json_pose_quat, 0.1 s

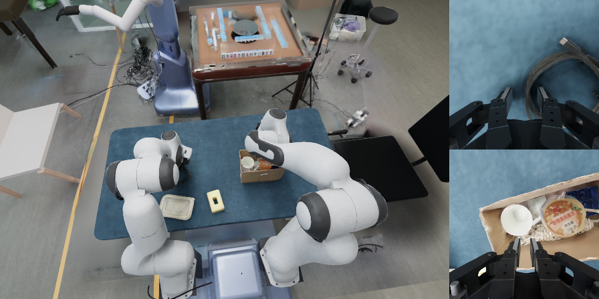R 444 -199 214, 0 17 -99, -32 -93 -16, 15. L 527 221 18, -1 0 -100, -95 30 1, 35. Camera -101 -3 1233, 50 -3 -86, -11 -99 -3
{"right": {"position": [0.444, -0.199, 0.214], "rotation": [0.083, -0.983, 0.161, 0.013], "gripper": 0.015}, "left": {"position": [0.527, 0.221, 0.018], "rotation": [0.004, 0.591, -0.806, -0.002], "gripper": 0.035}}

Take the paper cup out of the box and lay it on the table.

{"right": {"position": [0.444, -0.197, 0.208], "rotation": [0.083, -0.977, 0.198, 0.013]}, "left": {"position": [0.523, 0.221, 0.039], "rotation": [0.004, 0.592, -0.806, -0.003]}}
